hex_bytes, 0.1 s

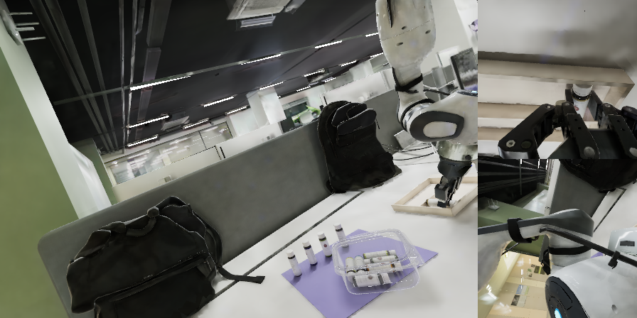R 539 407 739, -18 91 38, -90 0 -44, 23. Camera 431, -2 5 100, 93 37 0

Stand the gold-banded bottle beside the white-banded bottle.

77985D7627DD84083DFE6
